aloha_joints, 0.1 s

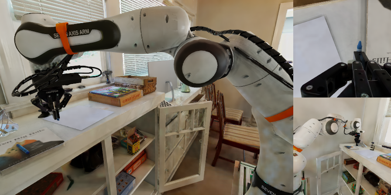R joints 31 44 -12 -51 4 100 31, 715 312 75, 12 -2 -99, 15 99 0, 7. Camera 125 526 294, 56 -78 -29, -82 -57 -2
[0.546, 0.760, -0.208, -0.891, 0.062, 1.751, 0.540, 0.08]

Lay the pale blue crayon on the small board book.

[0.589, 0.757, -0.206, -0.893, 0.057, 1.745, 0.589, 0.01]
